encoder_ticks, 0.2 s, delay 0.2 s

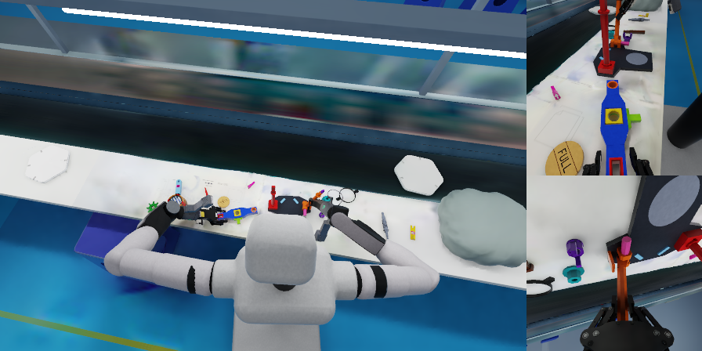R joints 8 57 -38 -126 -79 -22 54, 397 -157 111, 61 21 -77, 3 96 29, 16. L joints -40 72 83 -80 -42 -21 -47, 342 265 29, 16 -75 -64, -98 -21 0, 46. Camera -113 34 1297, 47 3 -88, 2 -100 -2
2144,2695,1619,619,1149,1794,2665,16,1598,2865,2995,1143,1568,1809,1510,46

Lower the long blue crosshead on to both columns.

2144,2695,1619,619,1149,1794,2665,0,1599,2860,2996,1150,1569,1806,1508,0
